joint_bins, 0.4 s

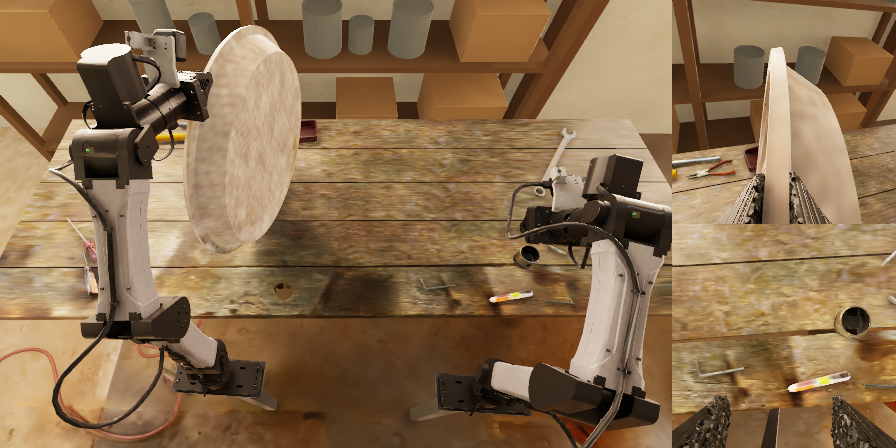R joints -14 77 99 -84 -7 -11, 274 -354 308, 47 1 -88, -1 -100 -1, 51. L joints 4 92 131 -54 20 -2, 414 289 518, 93 -26 -26, -24 -96 13, 14. Camera -114 27 930, 51 3 -86, 6 -100 0

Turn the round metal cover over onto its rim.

128 128 128 128 128 128 139 129 128 129 128 128 126 0
